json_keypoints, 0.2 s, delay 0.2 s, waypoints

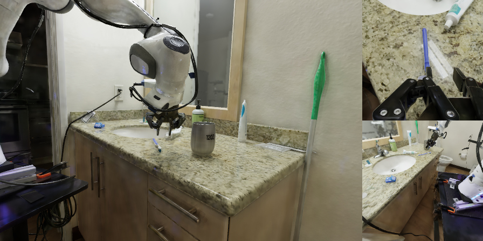R 339 -496 65, 51 36 -78, 57 -82 -1, 41. Camera -279 -832 203, 91 39 -13, 40 -92 3
{"arm": {"points": [277.5, -539.2, 158.6, 321.8, -470.6, 65.5, 356.6, -520.7, 65.1]}}

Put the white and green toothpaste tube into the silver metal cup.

{"arm": {"points": [337.9, -486.7, 166.5, 399.0, -427.8, 73.8, 421.8, -498.7, 73.8]}}
